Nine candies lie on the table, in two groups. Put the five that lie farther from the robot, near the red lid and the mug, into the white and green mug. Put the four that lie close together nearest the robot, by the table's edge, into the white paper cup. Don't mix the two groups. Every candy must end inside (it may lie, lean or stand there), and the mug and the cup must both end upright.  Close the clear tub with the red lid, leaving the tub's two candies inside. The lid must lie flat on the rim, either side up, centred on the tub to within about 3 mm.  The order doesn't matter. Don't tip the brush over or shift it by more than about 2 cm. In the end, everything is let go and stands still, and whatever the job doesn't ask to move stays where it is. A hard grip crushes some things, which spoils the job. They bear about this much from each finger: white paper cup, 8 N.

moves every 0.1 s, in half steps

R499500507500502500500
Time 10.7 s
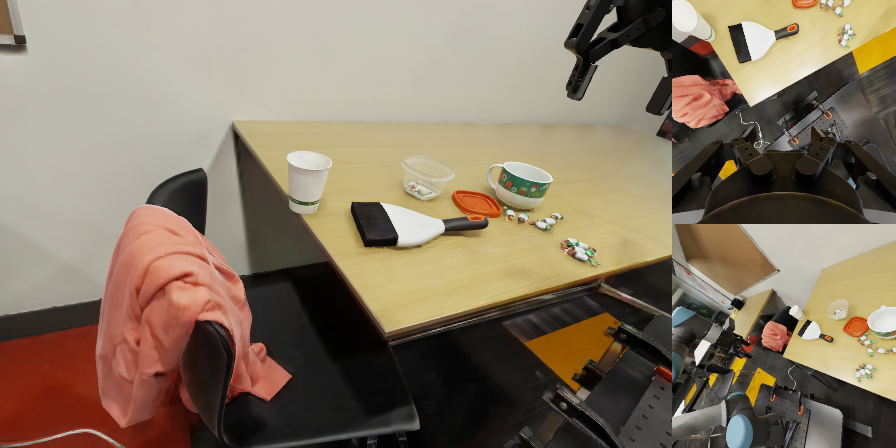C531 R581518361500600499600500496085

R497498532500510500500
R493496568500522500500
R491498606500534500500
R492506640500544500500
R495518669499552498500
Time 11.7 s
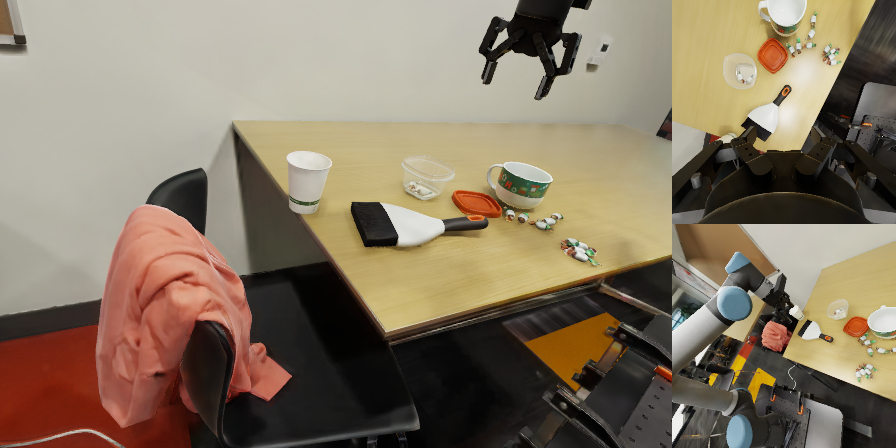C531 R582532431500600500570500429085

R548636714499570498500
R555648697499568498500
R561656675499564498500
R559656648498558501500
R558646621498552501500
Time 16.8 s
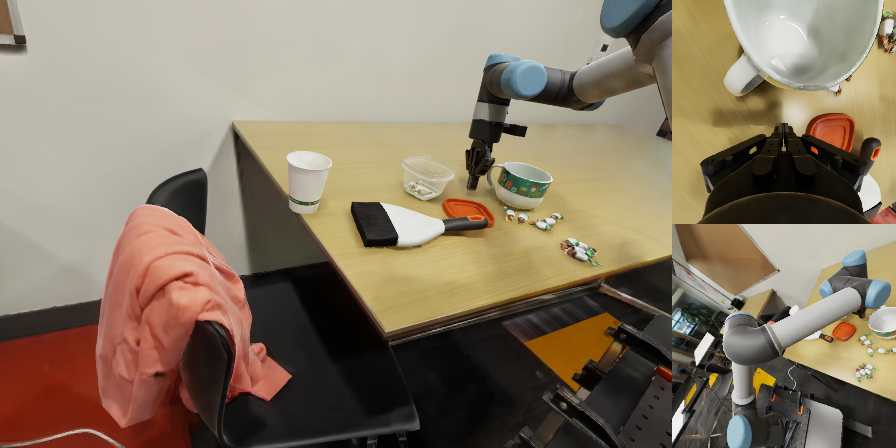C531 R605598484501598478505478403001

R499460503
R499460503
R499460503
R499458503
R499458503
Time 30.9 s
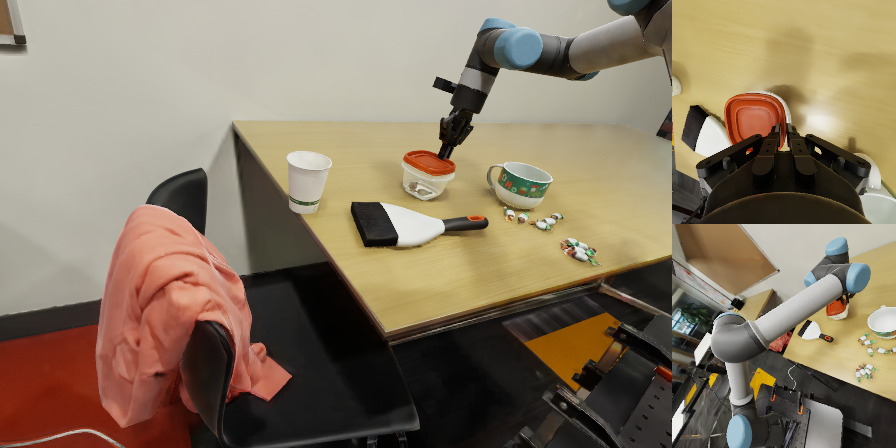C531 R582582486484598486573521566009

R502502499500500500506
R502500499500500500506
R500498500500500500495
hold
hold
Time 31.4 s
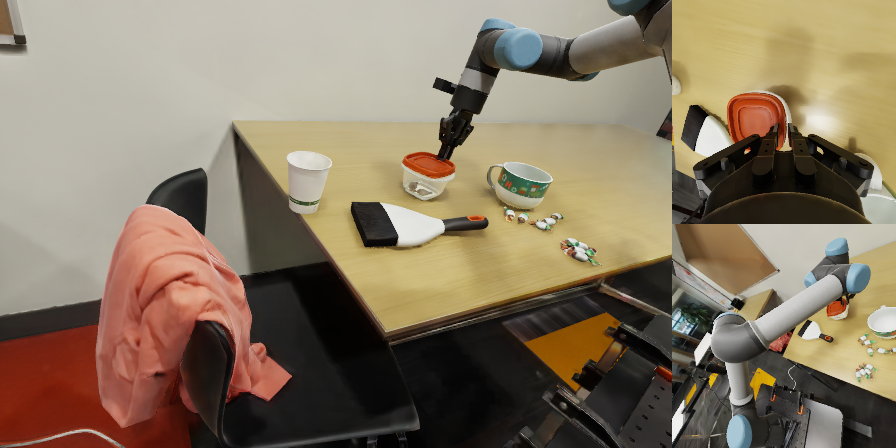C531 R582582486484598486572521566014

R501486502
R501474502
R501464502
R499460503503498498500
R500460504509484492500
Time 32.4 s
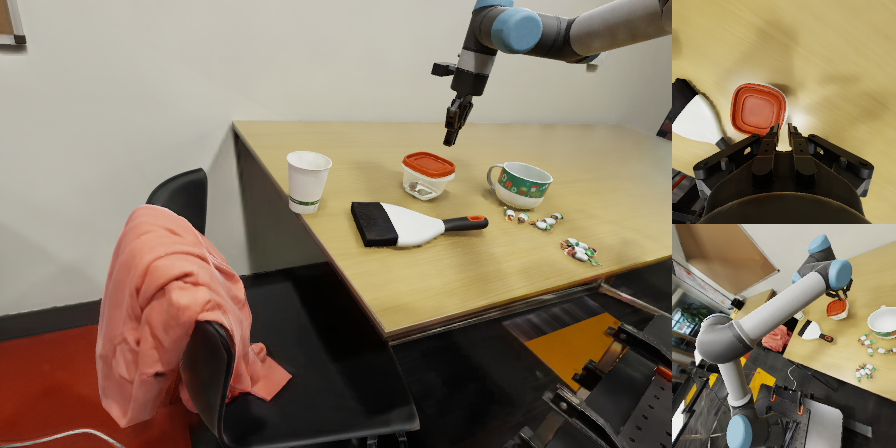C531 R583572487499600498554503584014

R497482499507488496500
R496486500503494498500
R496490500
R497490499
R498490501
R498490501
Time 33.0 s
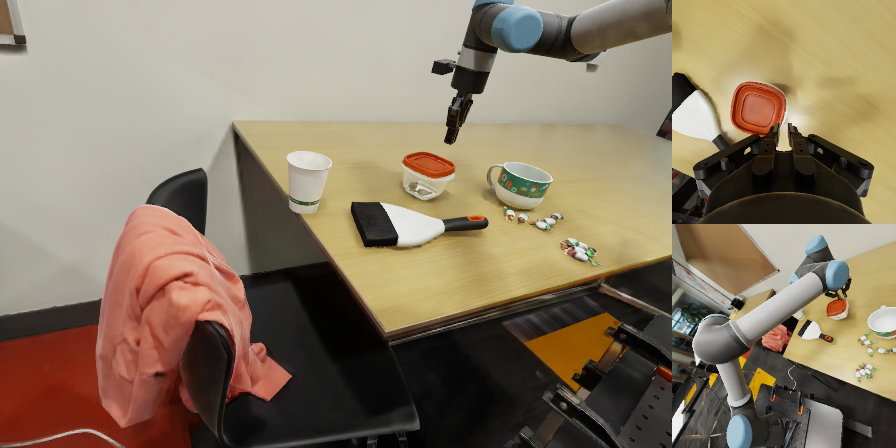C531 R583571486500600500551501586014

R498494501
R498496501
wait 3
R509500500
R534502499500494500500
R572506498500490500500
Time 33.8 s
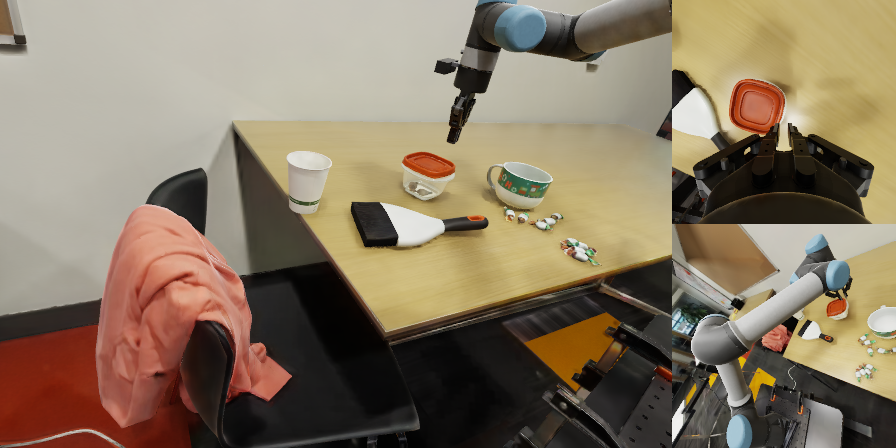C531 R586571486500600500549500587014

R610510495500484500500
R641514489500480500500
R662514481500476500500
R674516470500474500500
R680518460500472500500
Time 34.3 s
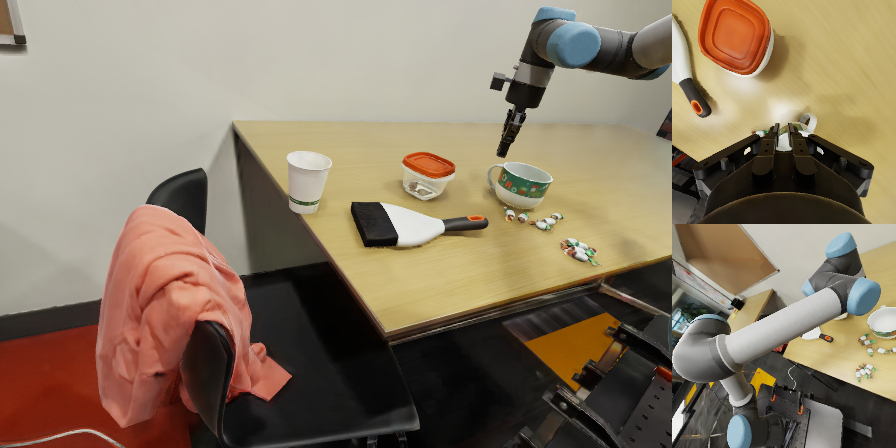C531 R615573483500600500535500594014

R675520448500472500500
R667518442500472500500
R652518436500474500500
R633516438500476500500
R608514443500480500500
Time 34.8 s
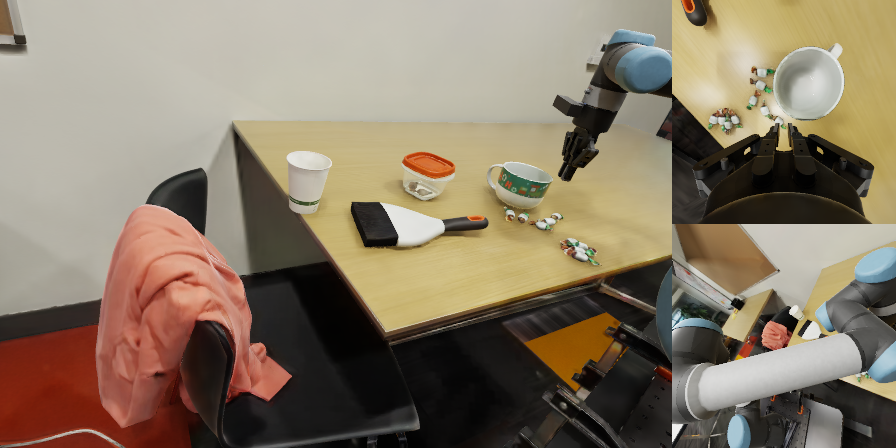C531 R654577469500600500512500599014

R582510453500486500500
R551508469500492500500
R524504486
R507504496
hold
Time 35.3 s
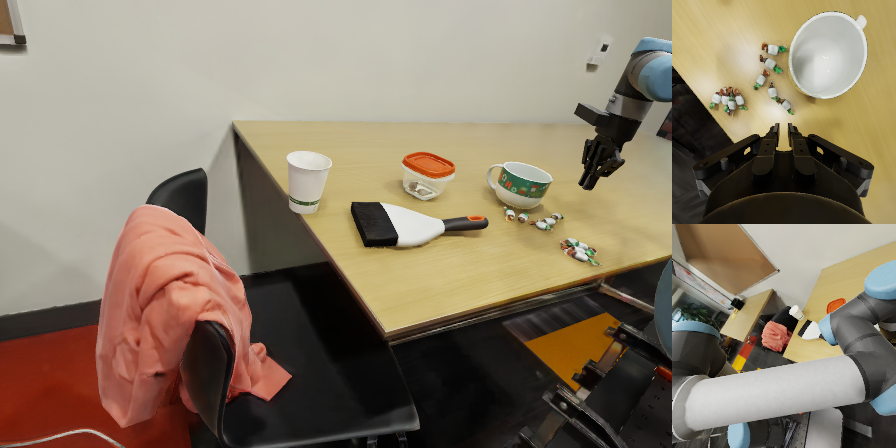C531 R662578465500600500507500600014

hold
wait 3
R497512502507486501518
R490522506513472502518
R486530508517460502516
R487528510517460502500
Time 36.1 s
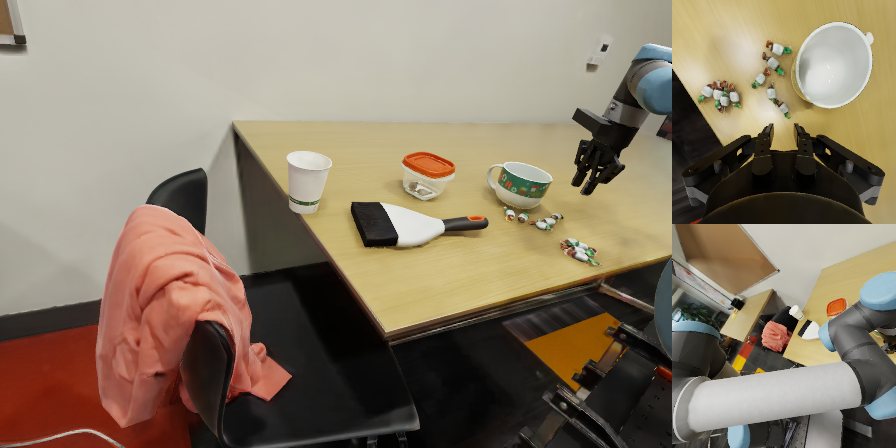C531 R661582466498600508490492599032

R490532506518460503500
R490534506518462503500
R492536502513474502500
R492538502505486501500
R494540501
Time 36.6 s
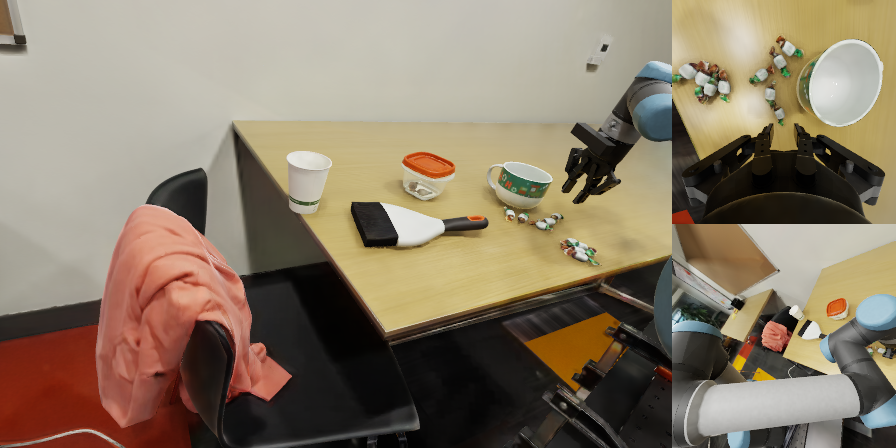C531 R659588467494598518469481593033

R494540501501496502500
R496538500
R495538499
R497538499
R497540499
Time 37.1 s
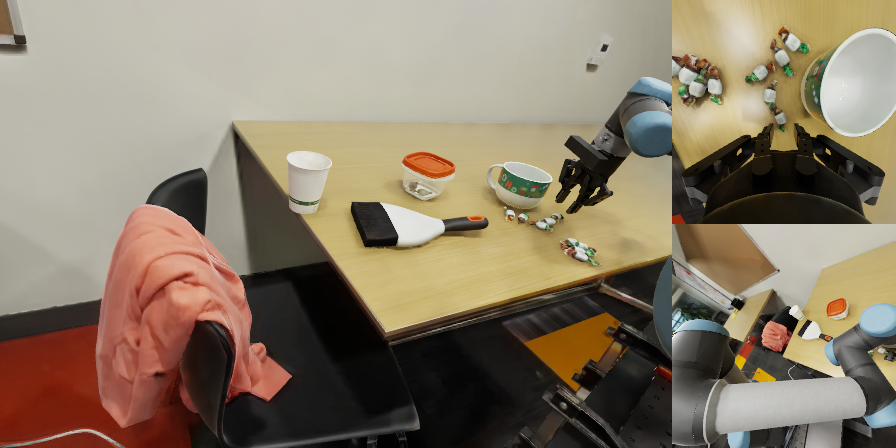C531 R658595468494598519468480593033

R496540498
R496538498
R496530498
R496522498
R496514498
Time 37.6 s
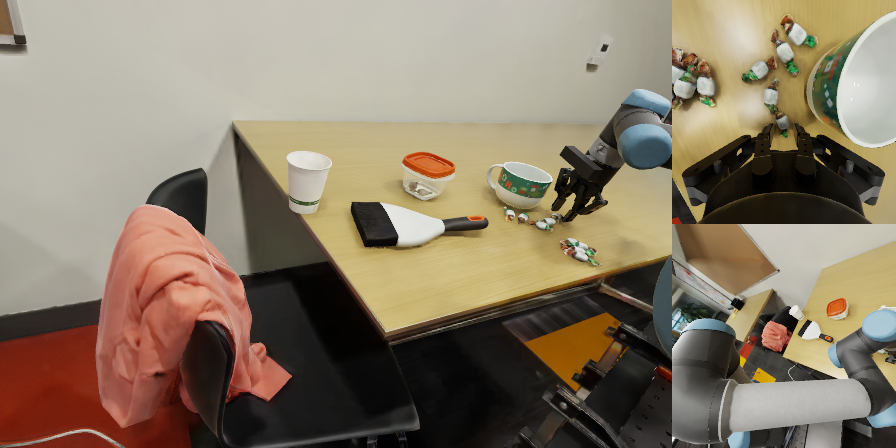C531 R658601468494598519468480593033

R496510498
R497506499
R497506499
R497504499498500501467
R498502501500500500467
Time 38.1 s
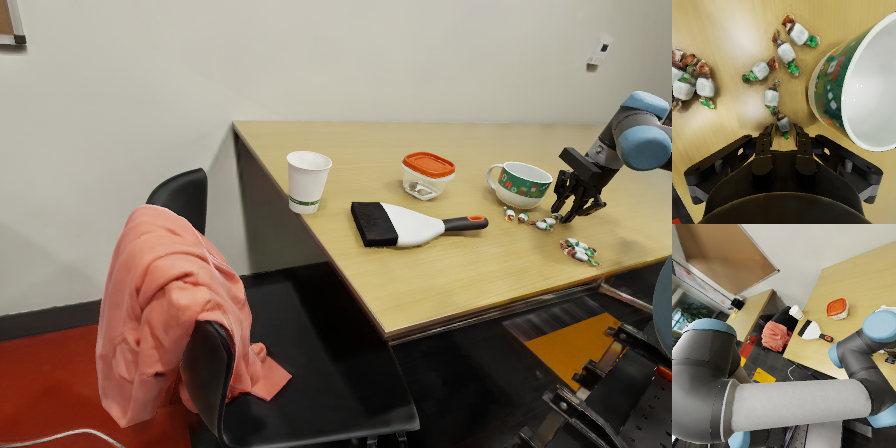C531 R658602467493598518468481593023

R500500500500500500470
R500498500500500500482
R499500498500500500482
R500498500500500500482
R500492500
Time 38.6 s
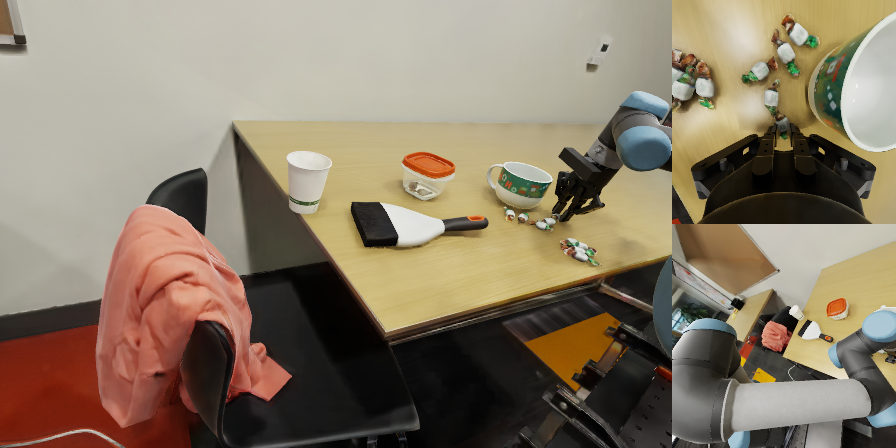C531 R658602467493598518468481593018

R500486500
R501474502
R499466503
R500460504499500498490
R499458505
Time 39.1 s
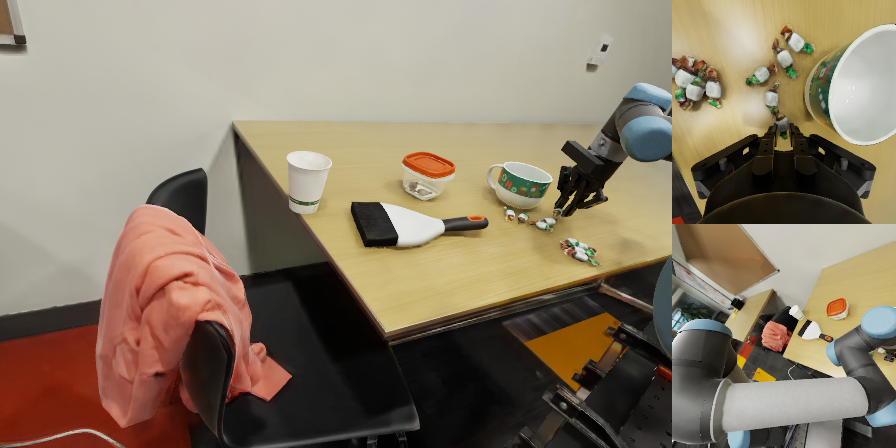C531 R657597467493598517468482593018

R499458507498500497490
R497458506496500498490
R496458509494500497490
R496458509494500497490
R494458510495500496490
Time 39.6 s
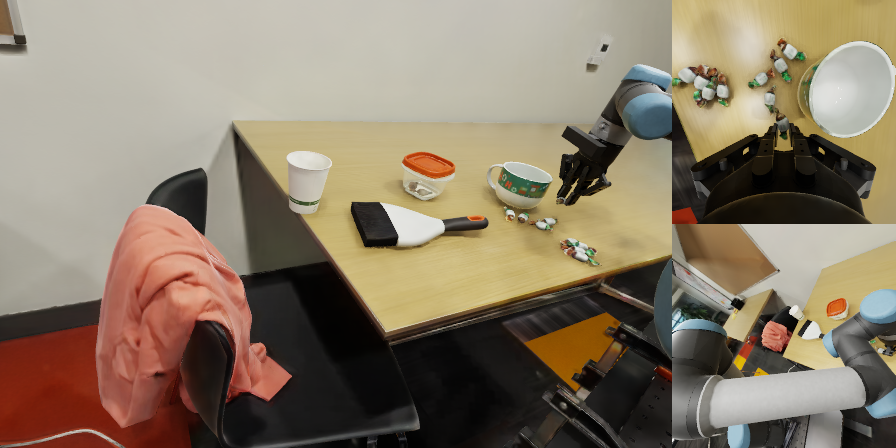C531 R656590468495599512468487594018

R493460511495500496490
R491458512495500496490
R493460511494500497490
R490460510494500497490
R489462513494500497490
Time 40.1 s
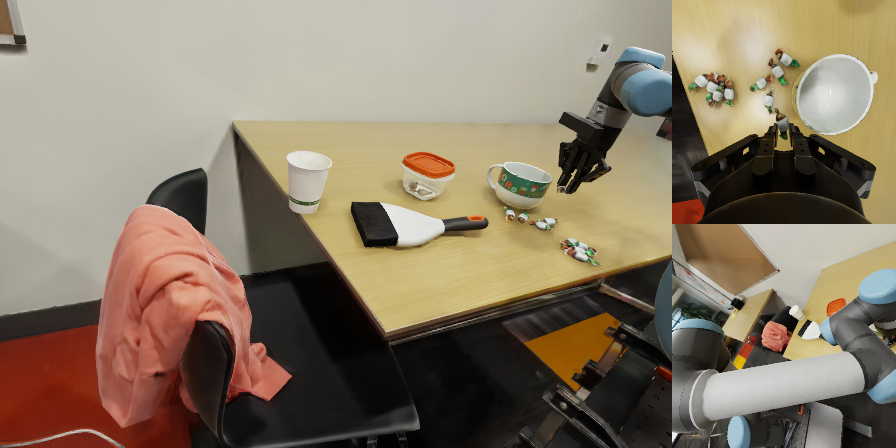C531 R654583469497600505467494594018

R487462514495500496490
R487462514495500496490
R487464514495500496490
R486464515494500497490
R491474512
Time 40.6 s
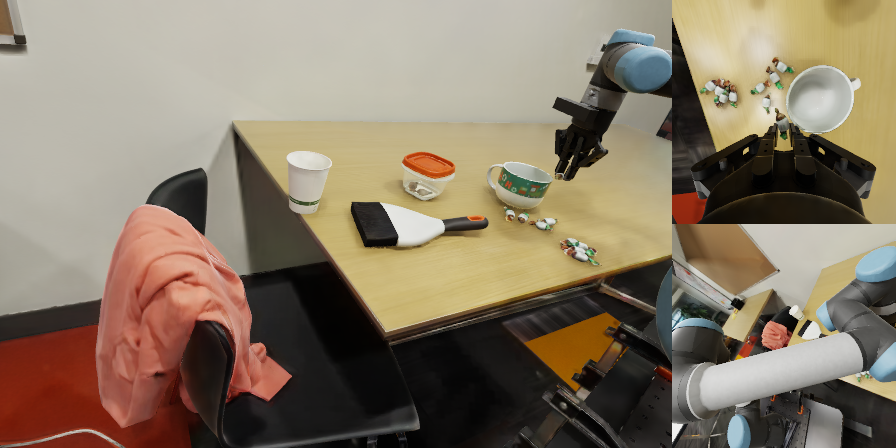C531 R651576472499600500467499594018

R495486507
R499496503
R501496502
R501496502
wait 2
R492498509
R482498517
R475500521
